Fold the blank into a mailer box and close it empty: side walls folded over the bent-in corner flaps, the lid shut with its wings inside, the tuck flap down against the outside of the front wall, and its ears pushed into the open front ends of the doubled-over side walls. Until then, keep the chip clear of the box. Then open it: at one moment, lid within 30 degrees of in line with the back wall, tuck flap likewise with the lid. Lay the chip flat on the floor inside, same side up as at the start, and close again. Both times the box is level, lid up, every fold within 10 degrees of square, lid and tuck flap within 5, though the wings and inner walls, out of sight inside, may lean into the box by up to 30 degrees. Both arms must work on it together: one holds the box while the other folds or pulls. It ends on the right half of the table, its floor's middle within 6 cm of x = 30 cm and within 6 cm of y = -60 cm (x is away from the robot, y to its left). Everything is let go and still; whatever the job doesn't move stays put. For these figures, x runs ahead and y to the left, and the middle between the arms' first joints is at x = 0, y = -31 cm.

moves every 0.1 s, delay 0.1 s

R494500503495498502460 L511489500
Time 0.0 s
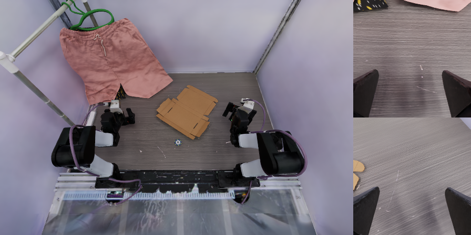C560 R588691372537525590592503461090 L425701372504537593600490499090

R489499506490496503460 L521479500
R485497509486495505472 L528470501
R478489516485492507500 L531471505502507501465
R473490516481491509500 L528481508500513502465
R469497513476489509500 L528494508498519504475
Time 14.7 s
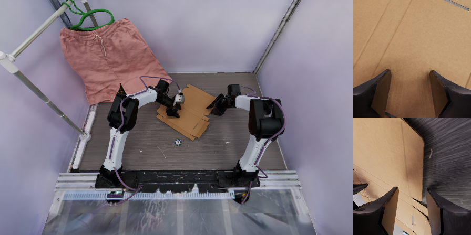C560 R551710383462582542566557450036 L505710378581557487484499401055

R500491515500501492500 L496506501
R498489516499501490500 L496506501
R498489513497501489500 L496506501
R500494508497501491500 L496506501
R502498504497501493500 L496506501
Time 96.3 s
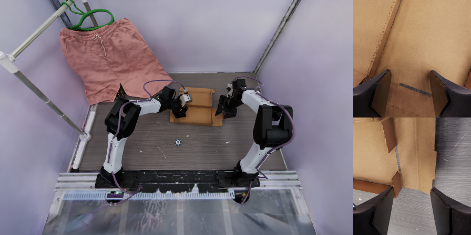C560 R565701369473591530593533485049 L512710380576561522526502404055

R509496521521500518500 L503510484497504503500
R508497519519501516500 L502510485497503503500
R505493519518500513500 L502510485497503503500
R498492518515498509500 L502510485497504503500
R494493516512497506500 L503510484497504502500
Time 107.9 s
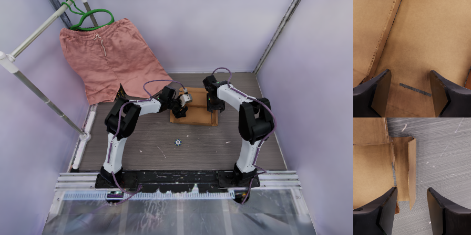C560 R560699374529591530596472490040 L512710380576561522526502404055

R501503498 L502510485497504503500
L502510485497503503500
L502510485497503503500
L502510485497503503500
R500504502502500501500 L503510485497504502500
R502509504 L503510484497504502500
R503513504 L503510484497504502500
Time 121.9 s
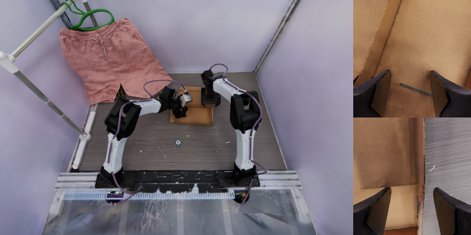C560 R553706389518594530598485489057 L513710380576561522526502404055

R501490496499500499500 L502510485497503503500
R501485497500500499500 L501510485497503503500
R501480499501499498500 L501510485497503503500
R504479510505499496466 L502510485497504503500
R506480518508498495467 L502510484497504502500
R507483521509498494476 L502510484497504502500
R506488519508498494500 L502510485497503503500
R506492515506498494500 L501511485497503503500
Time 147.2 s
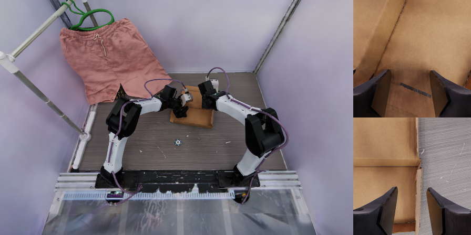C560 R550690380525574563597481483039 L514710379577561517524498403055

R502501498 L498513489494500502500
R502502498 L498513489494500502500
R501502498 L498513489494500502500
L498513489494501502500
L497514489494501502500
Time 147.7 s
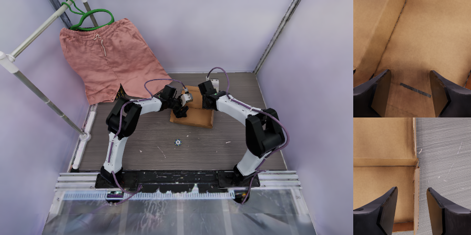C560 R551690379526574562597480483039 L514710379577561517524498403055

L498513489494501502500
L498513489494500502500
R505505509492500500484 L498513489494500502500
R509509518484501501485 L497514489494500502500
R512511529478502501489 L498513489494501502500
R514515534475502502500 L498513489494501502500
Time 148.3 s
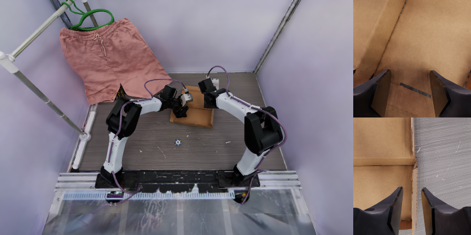C560 R553690384528578556596479482024 L514710379577561517524498403055

R513517532475501503500 L498513490494501502500
R511516529477500504500 L498513489494501502500
R507512522482500504500 L498513489494500502500
R505518516486499503500 L498513489494500502500
R503523509489499503500 L497513489494500502500
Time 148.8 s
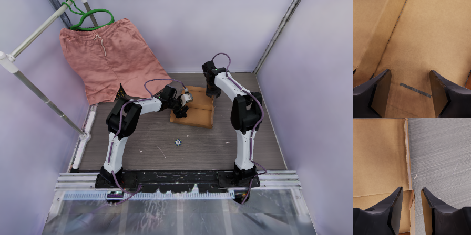C560 R557693398528588538596478481024 L514710379577561517524498403055

R502526509492498503500 L498513489494501502500
R502525511494499503500 L497514489494501502500
R502521513496499503500 L498514489494501502500
R501515514498499503500 L498513489494500502500
R501514512499499503500 L498513489494500502500
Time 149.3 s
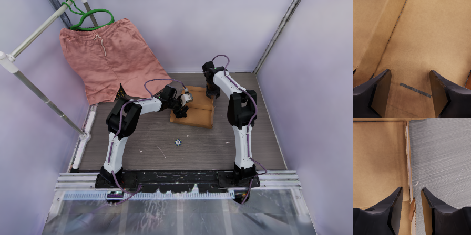C560 R558700401528590533596477482024 L514710379577561517524498403055

R501514510 L498513489494500502500
R501513509 L498513489494501502500
R501516509 L497513489494501502500
R501517509 L498513489494501502500
R501518508 L498513489494500502500
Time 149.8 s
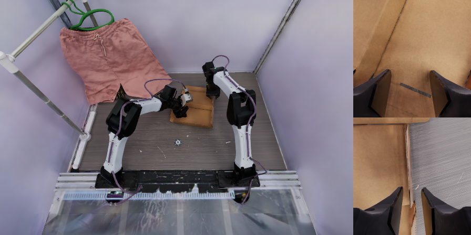C560 R558701401528590533596477482024 L514710379577561517524498403055

R501518506 L498513489494500502500
R501519504498499502500 L498513489494500502500
R501518503497499502500 L497514489494501502500
R501517503497499502500 L497513490494501502500
R501516503497499502500 L498514489494501502500
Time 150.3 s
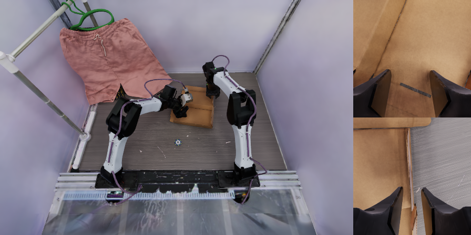C560 R558701402528590534596477482024 L514710379577561517524498403055

R501516503498499502500 L498514489494500502500
R501513503 L497513489494500502500
R500507504 L498513489494500502500
R499502503 L498513489494501502500
L498514489494501502500
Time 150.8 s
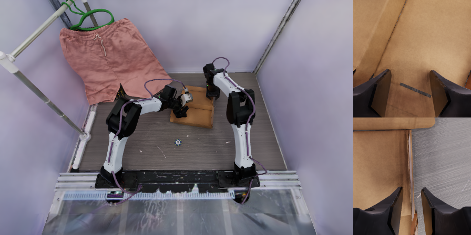C560 R559705403526591532596478483024 L514710379577561517524498403055

L498513489494501502500
L498513489494500502500
L497514489494500502500
L498513489494501502500
R500500499499500500484 L498513490494501502500
R500500499499500500484 L497514489494501502500
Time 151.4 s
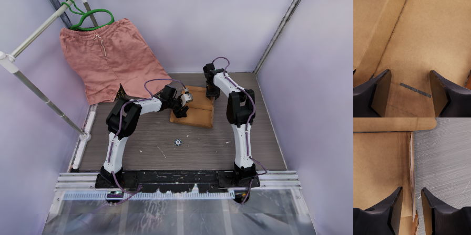C560 R558705403526591532596479483019 L514710379577561517524498403055

R500500499499500500489 L498513489494500502500
L498513489494500502500
R500497500 L498513489494500502500
R500497500 L497514489494501502500
R500497500500500500493 L498513489494501502500
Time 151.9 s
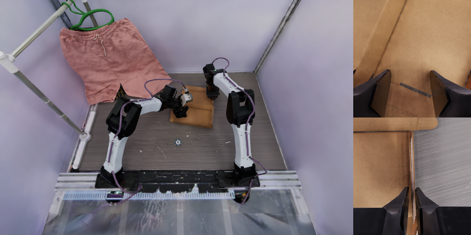C560 R558706403526591532596479484007 L514710379577561517524498403055

R500497500500500500493 L498513489494501502500
R500497500 L498513489494500502500
R500497501 L498513489494500502500
R500498500 L498513489494500502500
L498513489494501502500
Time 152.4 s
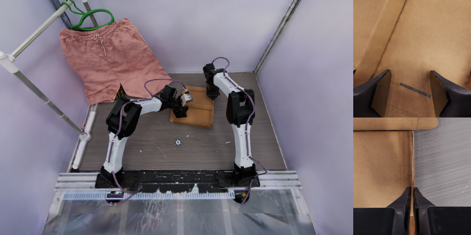C560 R558705403525591531596479484001 L514710379577561517524498403055

R500499505503501500499 L498513489494501502500
R500498509505501500499 L497514489494501502500
R500492511512501499499 L497513489494500502500
R499487514520502498499 L498514489494500502500
R499483510525502497499 L498513489494500502500
R500478504526502496499 L497513489494501502500
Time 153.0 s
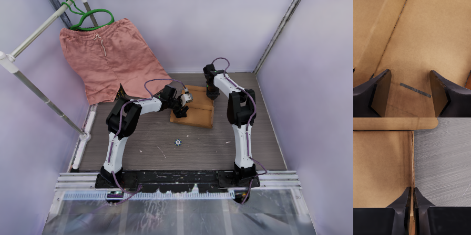C560 R559706403525588539596480483001 L514710379577561517524498403055

R500479499521502496499 L497514489494501502500
R499482496516502496499 L498513489494501502500
R499485495512502497499 L498513489494500502500
R499487493509502497499 L498513489494500502500
R499488491507502498499 L497513489494500502500
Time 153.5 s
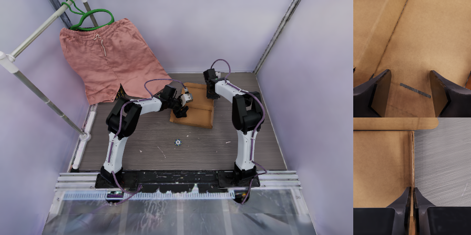C560 R559703402528580552596480479001 L514710379577561517524498403055

R499489489505501498499 L497513489494500502500
R499491487504501499499 L497514489494501502500
R498491486503501499499 L497513489494501502500
R498492487 L497513489494500502500
R497493489 L497513489494500502500
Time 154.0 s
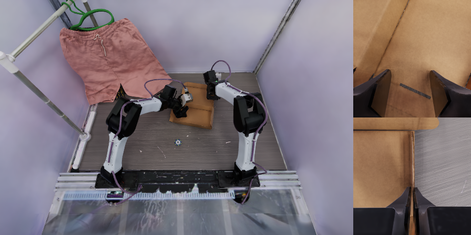C560 R559702400529579554595480477001 L514710379577561517524498403055

R497493490 L497513489494500502500
R497493491 L497514489494500502500
R497493491 L497513489494500502500
R497493491 L497513489494500502500
R498493492 L497514489494500502500
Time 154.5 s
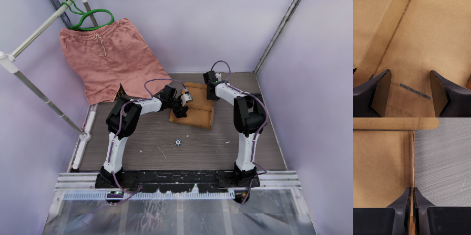C560 R559702399530578555595480476001 L514710379577561517524498403055

R498495495 L497513489494500502500
R498497498 L497514489494500502500
L497513489494500502500
L497513489494500502500
L497513489494500502500
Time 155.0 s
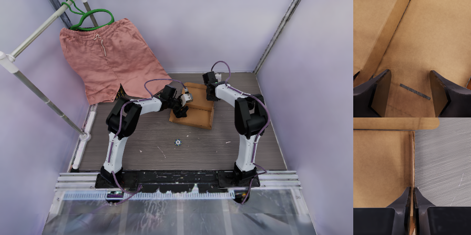C560 R559700398531578555595479476001 L514710379577561517524498403055

R499501501 L497513489494500502500
R499502501 L497513489494500502500
R499503501 L497514489494500502500
R499504501 L497514489494500502500
R499504501 L497513489494500502500
R499504501 L497513489494500502500
R499504501 L497513489494500502500
R499504501 L497513489494500502500
R499503501 L497513489494500502500
R499503501 L497514489494500502500
R499502501 L497513489494500502500
R499502501 L497513489494500502500
R499502501 L497513489494500502500
R499502501 L497513489494500502500
R499502501 L497513489494500502500
R499502501 L497514489494500502500
R499502501 L497514489494500502500
R499502501 L497513489494500502500
R499502501 L497513489494500502500
R499502501 L497513489494500502500
R499502501 L497513489494500502500
R499502501 L497513489494500502500
R500502501 L497514489494500502500
L497513489494500502500
L497513489494500502500
L497513489494500502500
L497513489494500502500
L497513489494500502500
R500502500 L497514489494500502500
R500502500 L497513489494500502500
R500503500 L497514489494500502500
R500503500 L497513489494500502500
R500502500 L497513489494500502500
R500503500 L497514489494500502500
R500502500 L497514489494500502500
R500502500 L497513489494500502500
R500502500 L497513489494500502500
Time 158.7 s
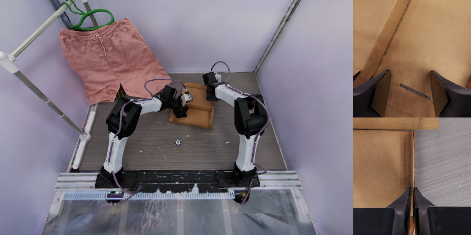C560 R559701398531577556595479477001 L514710379577561518524498403055

R500502500 L497513489494500502500
R500502500 L497513489494500502500
R500502500 L497513489494500502500
R500502499 L497513489494500502500
R500502499 L497513489494500502500
R500502499 L497513489494500502500
R500502498 L497513489494500502500
R500502498 L497513489494500502500
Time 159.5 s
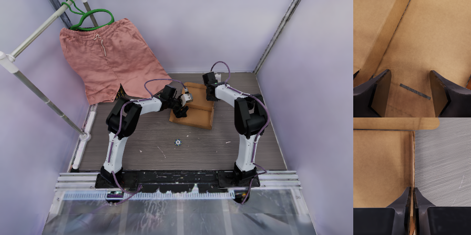C560 R559701399531577556595479476001 L514710379577561518524498403055

R500502498 L497513489494500502500
R500502498 L497513489494500502500
R500502498 L497513489494500502500
R500501498 L497513489494500502500
R500501498 L497513489494500502500
R500501498 L497513489494500502500
R500501498 L497513489494500502500
R500501498 L497513489494500502500
R500501498 L497513489494500502500
R500501498 L497513489494500502500
R500501498 L497514489494500502500
R500501498 L497513489494500502500
R500501497 L497513489494500502500
R499501496 L497513489494500502500
R499501494 L497513489494500502500
R499501493 L497513489494500502500
R499501491 L497513489494500502500
R498501489 L497513489494500502500
R498500489 L497513489494500502500
R498500489 L497513489494500502500
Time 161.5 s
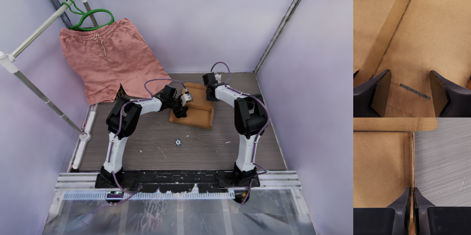C560 R559701399531576557595480476001 L514710379577561518524498403055

R498500489497499500499 L497513489494500502500
R498500489497499500499 L497513489494500502500
R498500488497499500499 L497514489494500502500
R498500488497499500499 L497513489494500502500
R498500488496499500499 L497514489494500502500
R498500488496499500499 L497513489494500502500
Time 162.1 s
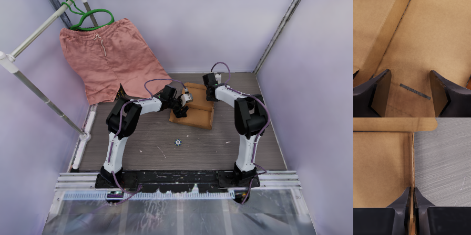C560 R559701399531575558595480476001 L514710379577561518524498403055

R498500488496499500499 L497513489494500502500
R498500489496499500499 L497513489494500502500
R498500489496499500499 L497513489494500502500
R498500488496499500499 L497513489494500502500
R498499487496499500499 L497513489494500502500
R497499486496499499499 L497514489494500502500
R497499485496499500499 L497514489494500502500
R497498483496499500499 L497513489494500502500
R497498482496499500499 L497513489494500502500
R496498481496499499499 L497513489494500502500
R496498483496499499499 L497513489494500502500
R496498484496499499499 L497513489494500502500
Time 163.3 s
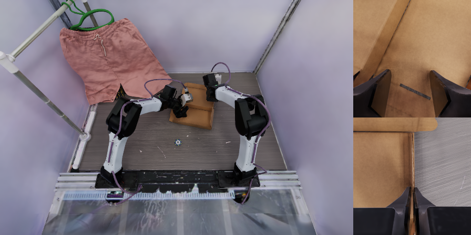C560 R559701398531575558595480475001 L514710379577561518524498403055

R497499485496499500499 L497514489494500502500
R497499485495499500499 L497513489494500502500
R497499485495499500499 L497513489494500502500
R497499486495499500499 L497513489494500502500
R497499487496499500499 L497513489494500502500
R497499487496499500499 L497513489494500502500
R497499487496499500499 L497513489494500502500
R497499486496499500499 L497513489494500502500
R497499486495499500499 L497514489494500502500
R497499486495499500499 L497513489494500502500
R497499485495499500499 L497513489494500502500
R496498485496499500499 L497513489494500502500
R496498484496499500499 L497513489494500502500
R496498483496499500499 L497513489494500502500
R496498482496499500499 L497513489494500502500
R495497482496499500499 L497513489494500502500
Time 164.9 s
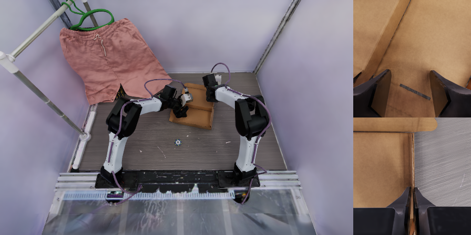C560 R559701397531575559595480475001 L514710379577561518524498403055

R495497483495498500499 L497513489494500502500
R495497484495498499499 L497513489494500502500
R495497484495498499499 L497513489494500502500
R495497484495498499499 L497513489494500502500
R495497484495498500499 L497513489494500502500
R495497485495497500499 L497513489494500502500
R495497485495497500499 L497513489494500502500
R495497485495497500499 L497513489494500502500
R495497485495497500499 L497513489494500502500
R495497485495497500499 L497513489494500502500
R495497485495497500499 L497513489494500502500
R495497485495497500499 L497513489494500502500
R496496487495497500499 L497513489494500502500
R496496490495497499499 L497513489494500502500
R497495493495497499499 L497513489494500502500
R497494496495497500499 L497513489494500502500
R498494497495497500499 L497513489494500502500
R497493498496497500499 L497513489494500502500
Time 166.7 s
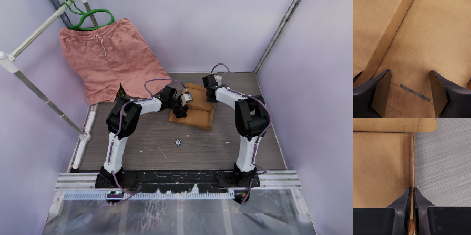C560 R559702396532576557594480474001 L514710379577561518524498403055

R498493498497497500499 L497513489494500502500
R498493498497497500529 L497513489494500502500
R497492498497497500529 L497513489494500502500
R499491499498498499524 L497513489494500502500
R503485505 L497513489494500502500
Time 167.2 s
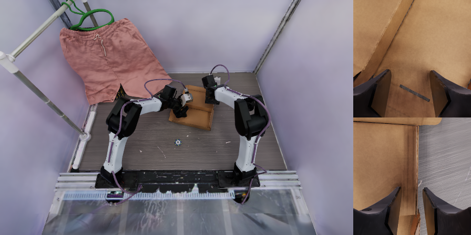C560 R557705393528580552596480478029 L514710379577561518524498403055

R504482510504500497500 L497513489494500502500
R504482510505500498500 L497513489494500502500
R504484510505500498500 L497513489494500502500
R505489506504501498500 L497513489494500502500
R505490505504501498500 L497513489494500502500
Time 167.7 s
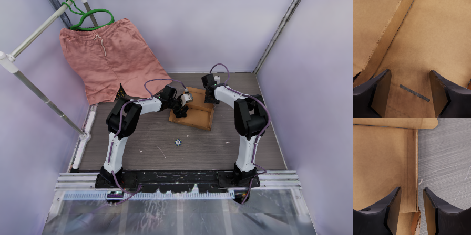C560 R557702394528580553596480479029 L514710379577561518524498403055

R504491505503501498500 L497513489494500502500
R503491505503501499500 L497513489494500502500
R501492504503501500500 L497513489494500502500
R501494502 L497513489494500502500
R500496501 L497513489494500502500
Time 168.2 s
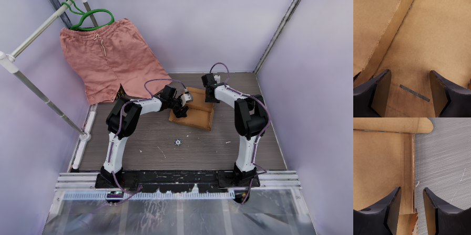C560 R558701395530578554595478478029 L514710379577561518524498403055

R500497501 L497513489494500502500
L497513489494500502500
L497513489494500502500
L497513489494500502500
L497513489494500502500
L497513489494500502500
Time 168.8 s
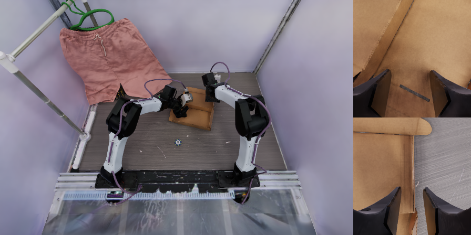C560 R557700396530578555595479478029 L514710379577561518524498403055

R500502499 L497513489494500502500
R500502499 L497513489494500502500
R500502499 L497513489494500502500
R500502498 L497513489494500502500
R500502498 L497513489494500502500
R500502499 L497513489494500502500
R500502499 L497513489494500502500
R500502498 L497513489494500502500
R500502498 L497513489494500502500
R500502499 L497513489494500502500
R500502499 L497513489494500502500
R500502499 L497513489494500502500
R500502499 L497513489494500502500
R500502499 L497513489494500502500
R501493496498500500500 L497513489494500502500
R501484493497500499500 L497513489494500502500
R502473495498500499500 L497513489494500502500
R501462500501501499500 L497513489494500502500
R496464492505502497510 L497514489494500502500
R491472478507502495510 L497514489494500502500
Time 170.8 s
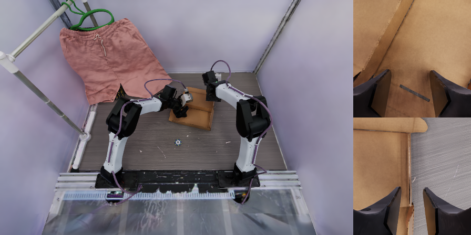C560 R558694395531578555595479477032 L514710379577561518524498403055

R488484463506502492507 L497513489494500502500
R487496458503501491500 L497513489494500502500
R490500467503502492500 L497513489494500502500
R495501476503503493500 L497513489494500502500
R498501481503503494500 L497513489494500502500
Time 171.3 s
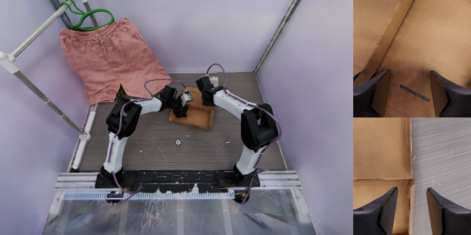C560 R552690381535573559594473478039 L514710379577561518524498403055

R498500484503502495500 L497513489494500502500
R498499486503502496500 L497513489494500502500
R498498489503502497500 L497513489494500502500
R498499491502502497500 L497513489494500502500
R498499491502501497500 L497513489494500502500
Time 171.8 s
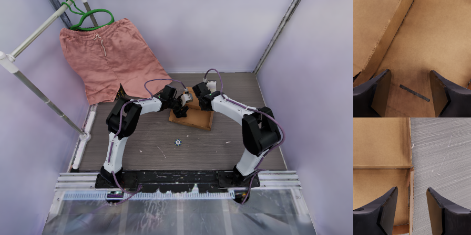C560 R551690376537570561593471477039 L514710379577561518524498403055

R499500490501501496500 L497513489494500502500
R500501491501501496500 L497513489494500502500
R500500494500500497500 L497513489494500502500
R500502496 L497513489494500502500
R501502497 L497513489494500502500
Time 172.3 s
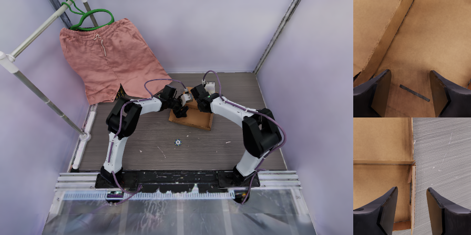C560 R550690374538569561593470477039 L514710379577561518524498403055

R501502497 L497513489494500502500
R501502497 L497513489494500502500
R501502497 L497513489494500502500
R501502497 L497513489494500502500
R502502497 L497513489494500502500
R502502497 L497513489494500502500
R503502498 L497513489494500502500
R502502498 L497513489494500502500
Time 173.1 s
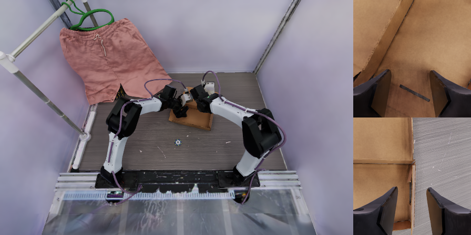C560 R549689374539568562592469477039 L514710379577561518524498403055

R501502498 L497513489494500502500
R501502498 L497513489494500502500
R501502498 L497513489494500502500
R501502499 L497513489494500502500
L497513489494500502500
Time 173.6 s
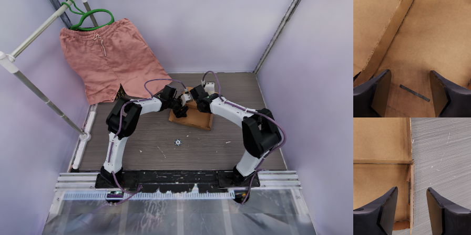C560 R550689374539568561592468477039 L514710379577561518524498403055

L497513489494500502500
L497513489494500502500
R498504498500499508491 L497513489494500502500
R495507496502498516491 L497513489494500502500
R496508493503499522493 L497513489494500502500
R495501496506499527500 L497513489494500502500
R495494503509500528500 L497513489494500502500
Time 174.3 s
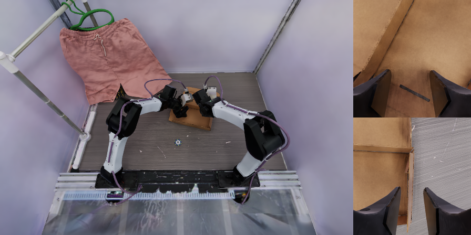C560 R552695368532574559595476478030 L514710379577561518524498403055

R495493506510500527500 L497513489494500502500
R493505509509500520500 L497513489494500502500
R492514511507499514500 L497513489494500502500
R492520512506498509500 L497513489494500502500
R494520511505499507500 L497513489494500502500
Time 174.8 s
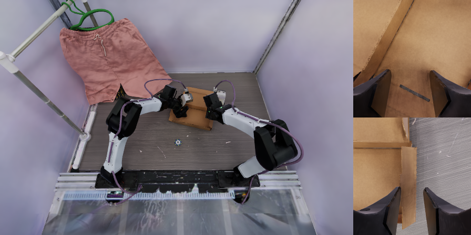C560 R553699366521575563597494475030 L514710379577561518524498403055

R495515512504499506500 L497513489494500502500
R496511510503499505500 L497513489494500502500
R496509509502499504500 L497513489494500502500
R498511506501499503500 L497514489494500502500
R498509505500499503500 L497513489494500502500
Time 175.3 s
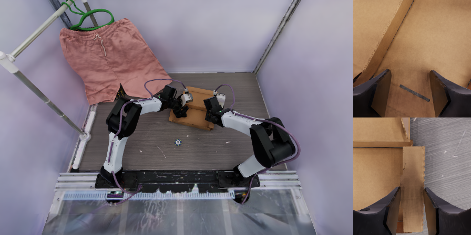C560 R554704366521575563597495474030 L514710379577561518524498403055

R497509505500499504500 L497513489494500502500
R496511505500498504500 L497513489494500502500
R496513505500498504500 L497513489494500502500
R495513505500498504500 L497513489494500502500
R492510505500497505500 L497513489494500502500
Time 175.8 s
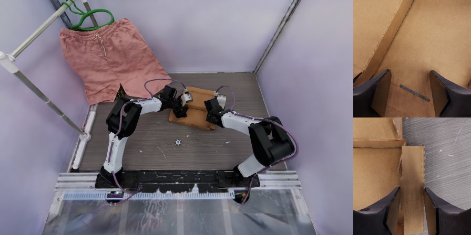C560 R556706366524575562596492472030 L514710379577561518524498403055

R491507505500497505500 L497513489494500502500
R490505505501497506500 L497513489494500502500
R490505506501496506500 L497513489494500502500
R489505506501496506500 L497513489494500502500
R489504506500496506500 L497513489494500502500
